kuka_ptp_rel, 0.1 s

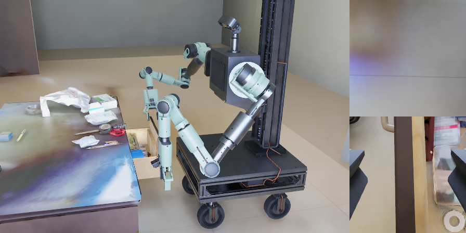R joints 92 -52 -68 -100 82 105 -71, 404 -429 438, 0 53 -85, 100 -1 -1, 52. L joints 50 80 -89 -108 -31 143 -35, 500 466 488, 0 1 -100, 2 -100 -1, 75. Torso joints 185. Base. Head 0 52. Camera 734 1705 1241, -20 -92 -34, -98 22 0

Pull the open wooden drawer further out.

R: GRIP(54.1)
L: GRIP(74.3)
